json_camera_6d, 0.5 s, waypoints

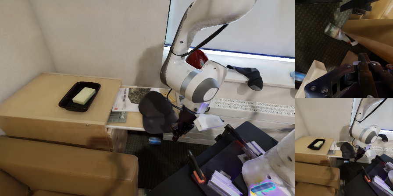R 122 179 621, -32 84 44, -83 -3 -56, 2. Camera 525, 6 -76 -65
{"arm": {"position": [0.122, 0.179, 0.621], "rotation": [0.452, 0.550, -0.703, -0.831, -0.026, -0.555], "gripper": 0.002}}

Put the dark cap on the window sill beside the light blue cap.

{"arm": {"position": [0.118, 0.161, 0.671], "rotation": [0.506, 0.554, -0.661, -0.802, 0.020, -0.597], "gripper": 0.002}}
